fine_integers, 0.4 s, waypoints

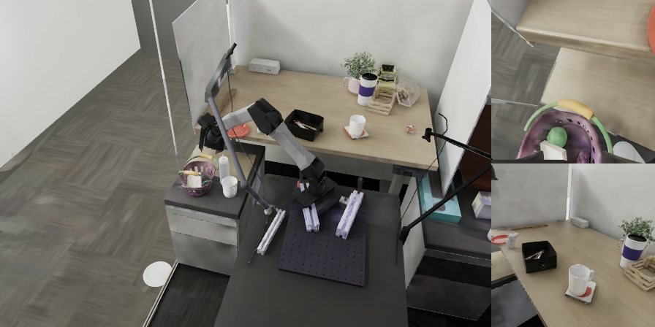R 558 146 186, 60 -16 -78, -56 -78 -26, 68. Camera -665 928 1354, 58 -48 -66, -65 -76 -1
55827,14614,18593,-27339,10109,-10105,6791

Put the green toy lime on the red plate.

56542,20601,12194,-27388,7542,-9414,6794
